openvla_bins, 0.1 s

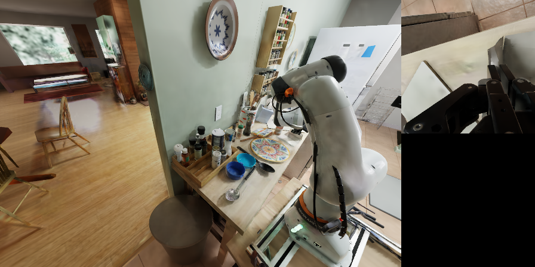R 753 -5 1020, 49 57 66, -76 65 0, 8. Camera 645, 1 -83 -56

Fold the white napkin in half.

128 128 128 128 128 128 0
